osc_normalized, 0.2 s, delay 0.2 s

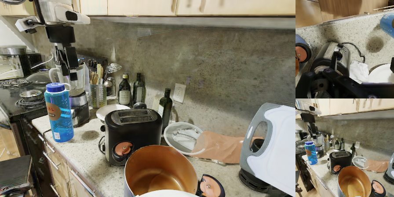R 392 136 504, 5 -7 -100, -20 98 -7, 87. Camera 367 -413 658, 50 77 -39, 86 -51 9

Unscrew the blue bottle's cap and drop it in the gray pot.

[-0.083, 0.252, -0.033, 0.027, 0.022, 0.054, -1.00]
